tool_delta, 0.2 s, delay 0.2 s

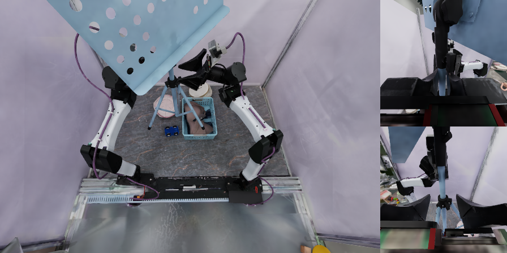R -22 450 497, -95 -31 0, -1 2 100, 76. L -58 397 494, 89 -42 19, 21 0 -98, 19. Camera 971, 2 87 50, 100 -2 0

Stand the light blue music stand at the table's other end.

R498502528507501501479 L499496500502501499481
